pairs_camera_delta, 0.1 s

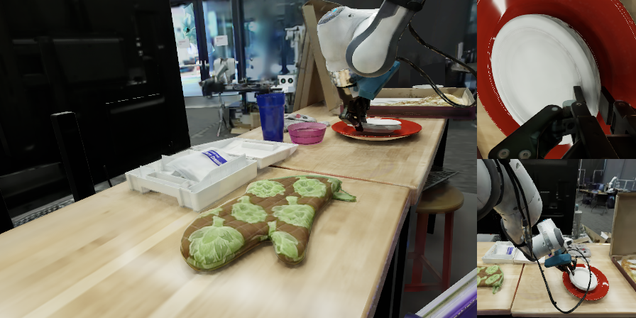R 367 -102 909, 45 70 56, -65 68 -34, 20. Camera 270, -8 -94 -32

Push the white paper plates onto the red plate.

position x=+6 y=+3 z=+9 rotation rx=+0.7 ry=+1.0 rz=-1.0 grip=-20
